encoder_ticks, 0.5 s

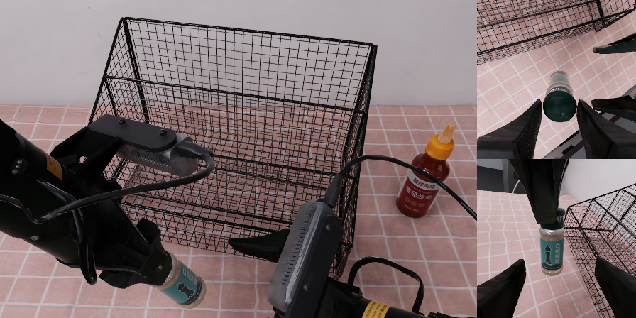R joints 55 90 -22 -5 -46 -15, 201 31 147, 47 81 -34, 88 -40 25, 77. L joints -29 74 -53 -20 56 10, 212 109 175, 13 -34 -93, -53 -81 23, 38. Camera 26 12 510, 69 1 -73, 0 -100 -2
2669,3068,1800,1993,1524,1875,77,1717,2895,1445,1815,2685,2167,38

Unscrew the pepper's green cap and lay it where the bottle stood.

2669,3079,1809,1987,1509,1875,78,1718,2888,1446,1807,2674,2168,0
